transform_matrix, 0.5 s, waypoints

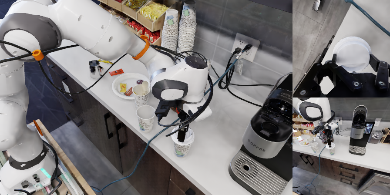R 491 -325 134, 0 0 -100, 86 50 0, 76. Camera 13 -649 863, 48 55 -69, 75 -66 0
matrix: -0.502 0.865 -0.003 0.491 0.865 0.502 0.002 -0.325 0.003 -0.002 -1.000 0.134; gripper: 0.076

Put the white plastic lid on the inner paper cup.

matrix: -0.498 0.867 -0.001 0.493 0.867 0.498 0.002 -0.327 0.002 0.000 -1.000 0.133; gripper: 0.060
